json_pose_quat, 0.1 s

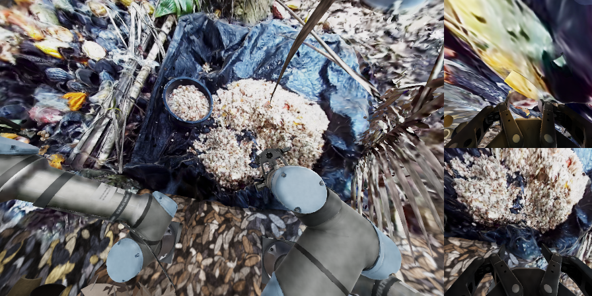R 319 -199 278, 20 -17 -97, 40 -89 23, 84. L 340 932 348, -11 -17 -98, 80 -60 2, 63. Camera 228 -40 803, 36 11 -93, 13 -99 -7
{"right": {"position": [0.319, -0.199, 0.278], "rotation": [0.104, 0.968, 0.213, 0.080], "gripper": 0.084}, "left": {"position": [0.340, 0.932, 0.348], "rotation": [0.052, 0.891, 0.442, -0.085], "gripper": 0.063}}

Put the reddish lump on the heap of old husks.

{"right": {"position": [0.319, -0.199, 0.277]}, "left": {"position": [0.339, 0.933, 0.348], "gripper": 0.080}}
